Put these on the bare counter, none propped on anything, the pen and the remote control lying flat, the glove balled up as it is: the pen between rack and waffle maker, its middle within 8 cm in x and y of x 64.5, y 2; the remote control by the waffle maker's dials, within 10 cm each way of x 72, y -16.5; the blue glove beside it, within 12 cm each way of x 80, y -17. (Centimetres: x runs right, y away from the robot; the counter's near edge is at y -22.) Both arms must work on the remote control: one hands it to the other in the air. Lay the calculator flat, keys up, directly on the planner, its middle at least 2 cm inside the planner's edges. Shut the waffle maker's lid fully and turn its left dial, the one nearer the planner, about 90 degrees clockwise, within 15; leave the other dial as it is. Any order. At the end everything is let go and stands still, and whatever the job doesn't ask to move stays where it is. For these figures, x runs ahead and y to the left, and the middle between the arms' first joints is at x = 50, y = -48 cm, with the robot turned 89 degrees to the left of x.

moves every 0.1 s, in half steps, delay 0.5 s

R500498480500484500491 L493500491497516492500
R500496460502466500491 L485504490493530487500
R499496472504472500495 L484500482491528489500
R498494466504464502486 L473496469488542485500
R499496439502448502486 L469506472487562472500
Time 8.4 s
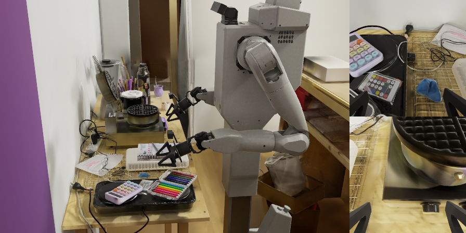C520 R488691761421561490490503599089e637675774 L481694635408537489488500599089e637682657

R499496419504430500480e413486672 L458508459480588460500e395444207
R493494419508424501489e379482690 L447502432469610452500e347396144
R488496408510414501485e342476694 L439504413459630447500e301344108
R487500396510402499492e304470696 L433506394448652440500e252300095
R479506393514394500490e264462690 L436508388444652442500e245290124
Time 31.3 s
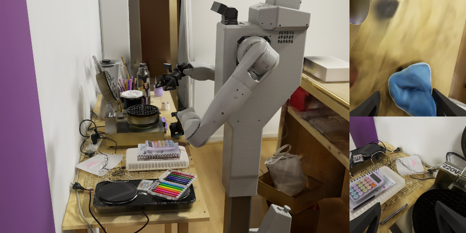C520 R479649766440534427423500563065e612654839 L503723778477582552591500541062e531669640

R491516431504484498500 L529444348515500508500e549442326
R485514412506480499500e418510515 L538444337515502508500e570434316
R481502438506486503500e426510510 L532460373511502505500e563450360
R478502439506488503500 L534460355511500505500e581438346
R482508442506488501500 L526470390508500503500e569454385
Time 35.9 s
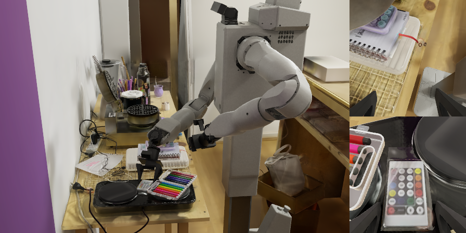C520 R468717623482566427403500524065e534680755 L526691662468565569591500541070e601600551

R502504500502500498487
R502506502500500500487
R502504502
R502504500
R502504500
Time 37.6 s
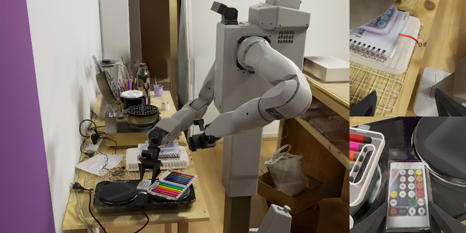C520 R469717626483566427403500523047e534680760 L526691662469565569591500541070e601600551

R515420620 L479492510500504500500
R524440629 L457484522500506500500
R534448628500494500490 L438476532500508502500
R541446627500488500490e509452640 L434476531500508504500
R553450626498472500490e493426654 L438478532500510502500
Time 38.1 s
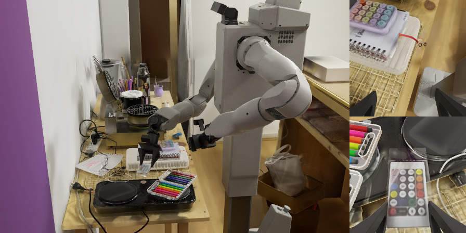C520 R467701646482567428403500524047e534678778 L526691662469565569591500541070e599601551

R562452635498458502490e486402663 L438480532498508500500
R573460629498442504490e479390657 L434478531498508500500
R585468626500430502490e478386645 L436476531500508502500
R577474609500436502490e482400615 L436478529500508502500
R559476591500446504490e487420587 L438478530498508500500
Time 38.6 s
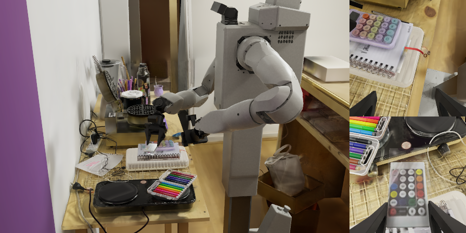C520 R474692671486568428402501520047e537673802 L516687668473565571594500535070e593606552

R528480557500470504490e492450551 L443480528498508500500
R504484521500492504490 L449480525500506502500e458532518
R501484492 L470490513e481522512
R509484489 L492502503
R507484491 L510512499
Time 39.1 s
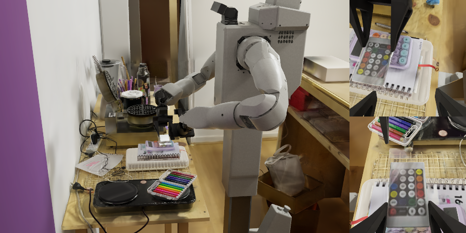C520 R490689693516567427402502480047e535658825 L501682676480567572596500528070e579615555

R505484492 L502506496
R503490494 L498502496
R500494498 L496502496
R500494498 L498502496
L498502498
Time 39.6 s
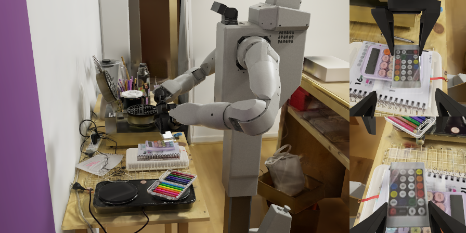C520 R489688697517567428403501477047e534653830 L495679680481566573597501525070e572620558

hold
hold
hold
L497518512
L495534524
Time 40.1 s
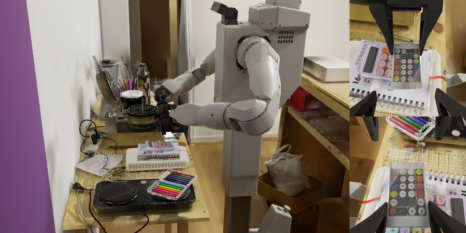C520 R490687696518567428403500476047e534653830 L495679680481566573597500525070e572621558

L495544532
L500542540
L496532534
L495524526
L498510518
L499504508
L500502504500498500462
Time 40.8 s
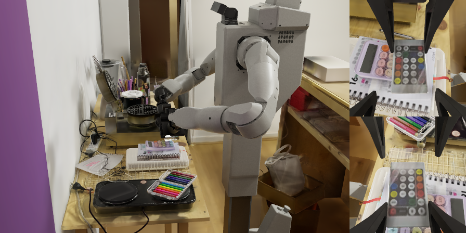C520 R490687696518567428403500476047e534653830 L494686683481567572597500525070e570624560

L500502502500498500462
L502500502500500500475
L500500500500500500485
L500500500500500500485
L500500500500500500485
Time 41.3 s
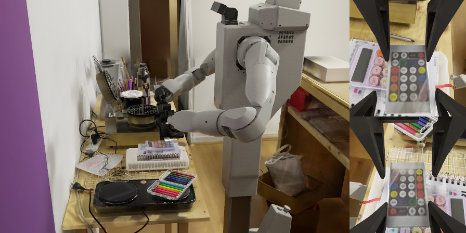C520 R490687696518567428403500476047e534653830 L493689686481567572597501525057e567628563

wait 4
R502500500500498500518
R502500500500500500518
R498500500500500500514
R494502499
R494502499
hold
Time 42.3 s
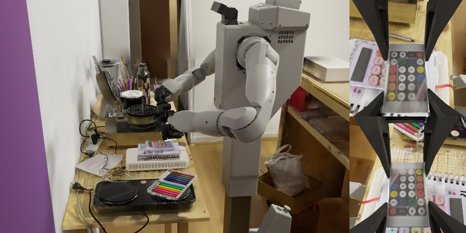C520 R490687696518567428403500476049e534653830 L493689686481567572597500525048e567628563

hold
R494476519
R488450541
R459428564496508502500
R434420575492518503500
R410428573486526500500 L508504535
R398438567482532498500 L519508568
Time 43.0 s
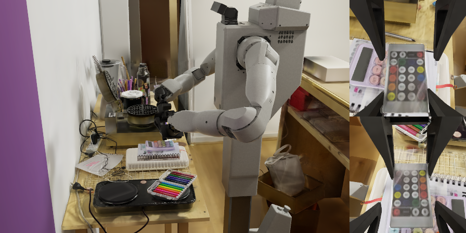C520 R491686696519566428403501476064e534651832 L493689686481567572597501525048e567628563

R392444567480534496500 L532512614
R396446567480534496500e527500515 L547510640
R405442576480532498500e528498517 L546516650
R413440581478532496500 L544520650504502500490e464604595
R428442591481528494500 L539540645504498500490e475610604
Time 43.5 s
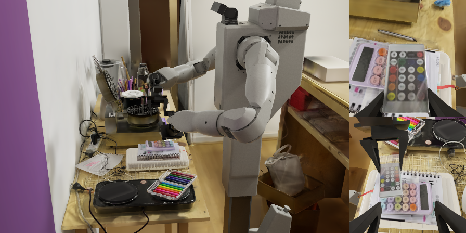C520 R475666710508559420401497489064e536644840 L492690688479568571596501527048e566630564

R429438601482528496500 L539562645502494498490e484610615
R436430608484526498500 L530590634502490498490e493606616
R446432611484524498500 L526610628502488498490e505602619
R452436611484522496500e533476528 L522618613502488498490e516590612
R452438613486524497500e532480524 L519616599502488498490e523578603
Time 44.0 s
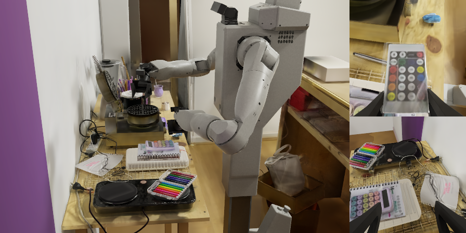C520 R449646729483540410402501519064e542640845 L501695720479567571596501527048e556650582

R441442602485522494500 L515588568502492498490
R432452593483520490500 L510558537
R416460569483516488496 L500532516
R432468537489508493500 L488518501
R428472518489506493500 L494516501
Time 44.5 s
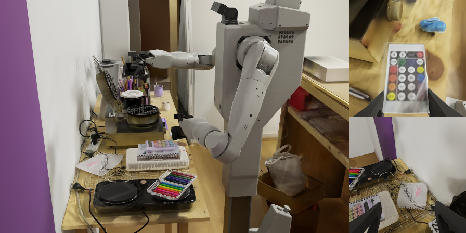C520 R433624756463525410408505539064e547634851 L503718743472567569593501536048e556668602

R442476514489504495500e452522463 L500508502
R430478519489506493500e442522456 L498504502500498500519
R451486511492502495500 L500498502500500500519
R429482508489504493500 L502498502500500500516
R437484507489504493495
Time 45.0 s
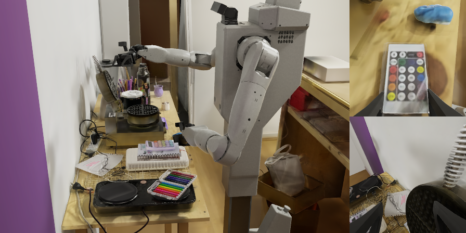C520 R417617770455519413414518548060e542635849 L505728748472566569593500538048e558674610

R434484511491506493495
R468488503
R490494499
hold
hold
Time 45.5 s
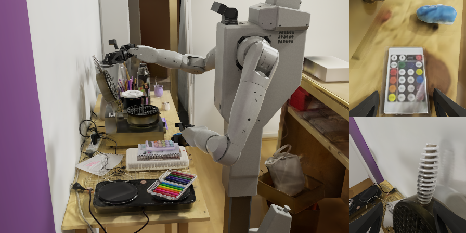C520 R402614774453514413418527550058e531638841 L505729748471566569593500538065e558674610

hold
R488506477 L505472490
R475508451 L508446481
R467508430500498502500 L512412465
R466504420 L508406441
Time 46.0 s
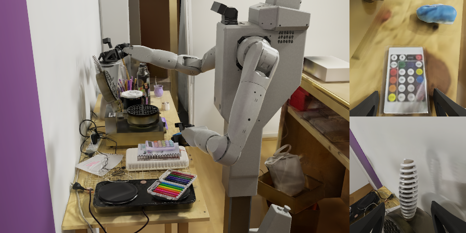C520 R398612774452513413418529550055e525638836 L505729748471566569593500538065e558674609

R469500434 L508402424
R471498451 L509400418
R485496474500502502470 L511404413
R493496493500502502470 L514408407502496502500
R527488507507502509483 L515422397504494502500
R561480509512500517500 L518432389504492502500
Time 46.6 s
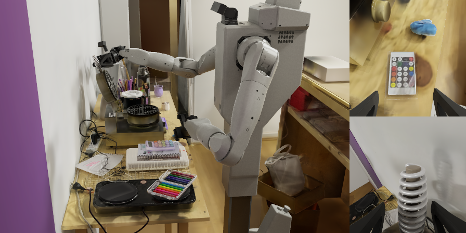C520 R392615762453514413418529549055e520640830 L508712742472566570593499537065e560670602

R595476512518498524500 L523444378504488502500e574398391
R571486510512496517500 L520466412502492500500e555424423
R574488506514496518500 L521462400506490503500e569406417
R550492501509498511500 L510476431504492502500
R574494500511496513500 L514480423504492502500e556424444
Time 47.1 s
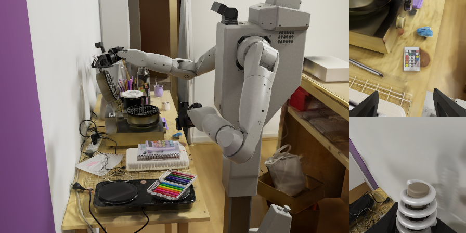C520 R393614758450516415418522553026e520641829 L510688720468564570591501540065e568655581

R558498500509496511500 L511488451
R572500500510494515500 L515478439504494500500e547430459
R562500501511496513500 L509486455
R568506499511496513500 L510486459502496500500e531450473
R562510501511496511500e553488530 L507496475
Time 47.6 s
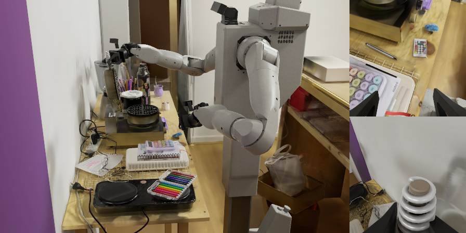C520 R408611761446518418417505555026e533639841 L514681702462561570588501547065e579639566

R564510501511496511500e555488530 L507490477502498500500
R564512501511496511500 L505492487
R558518500511496511500 L505496490
R554520502511496509500 L502500496
R544520501509498507500
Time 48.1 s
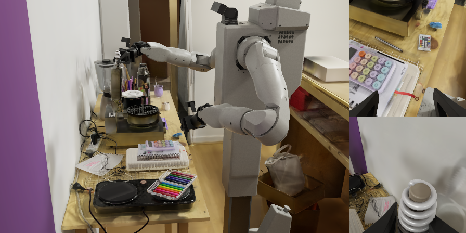C520 R422610764445519419417489554026e545635850 L515678691459559569587501550065e587628559

R540522502509500507500
R538520504509500507500
R540518502509498507500
R538520506509500509500e542510505
R540520506509500511500e546518499
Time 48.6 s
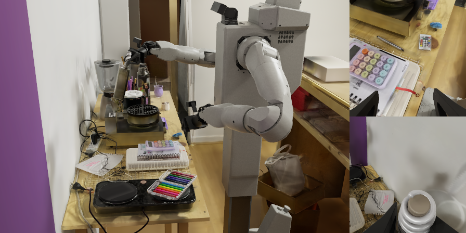C520 R434611765445520419417476551026e557630857 L516677690459559570586500550065e589624558

R534518506505500509500
R535520508507500511500
R543522511511500513500
R549528511510500517500
R547530513512502517500
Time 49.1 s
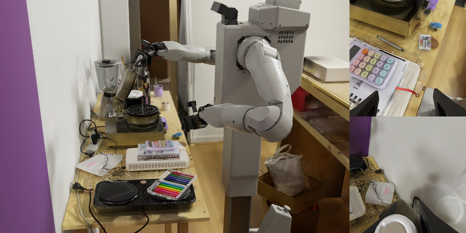C520 R444615766444523420419465547026e567629859 L516677690459559570586500550065e589624558

R553534514514502518500
R545530515512500515500
R549538513514498522500
R535528512512500519500
R551542514518500524500
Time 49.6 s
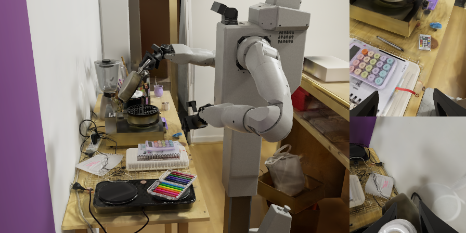C520 R454619767443524421422453541026e579634858 L516677690459559570586500550065e589624558

R561560517528496537500
R573582516535494546500e621542441
R569592515537494548500e623554425
R563592515539492550500e616558412
R551582514537492546500e596556412
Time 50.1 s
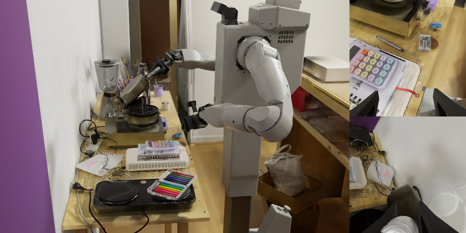C520 R467630769441527424431433529026e598641852 L516677690459559570586500550065e589624558

R541572510532492542500e580554410
R527552509523494533500e559550420
R515536506515496526500
R508520503512496523500
R504510500510496523500
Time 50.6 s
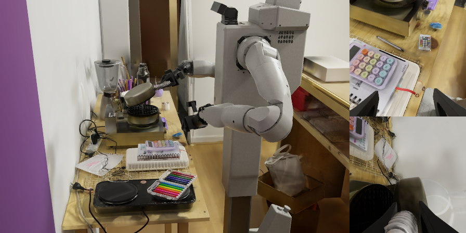C520 R481649771439531427455411500026e616648842 L516677690459559570586500550065e589624558

R504512498510496521500
R506516499510496521500
R504516496510494519500
R504524498512494517500e510496497
R504530500513494513500e507486511
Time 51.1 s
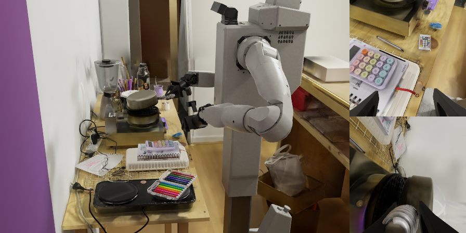C520 R487665773436534431478406474026e629657826 L516677690459559570586500550065e589624558

R508534503513496511500
R504522502508498505527
R502510500502500500527e501494506
R502504502498500500517e501492508
hold
